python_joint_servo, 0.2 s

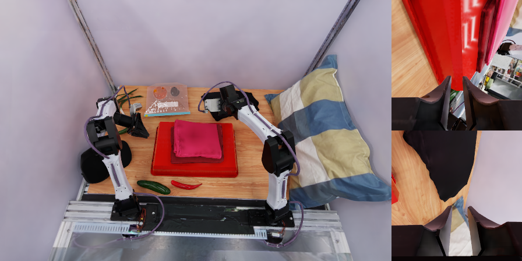R joints 26 117 102 -34 15 -75, 516 -136 171, 68 5 -73, 73 9 68, 25. L joints 18 130 104 -87 54 33, 356 289 107, 3 -84 -55, -5 -55 84, 19. Camera -166 32 995, 53 1 -85, 3 -100 1
right.servo_j([0.454, 2.042, 1.773, -0.593, 0.256, -1.316])
right.gripper.move(0.025)
left.servo_j([0.319, 2.261, 1.807, -1.526, 0.941, 0.572])
left.gripper.move(0.019)

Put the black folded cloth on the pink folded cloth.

right.servo_j([0.392, 2.143, 1.769, -0.576, 0.152, -1.385])
right.gripper.move(0.026)
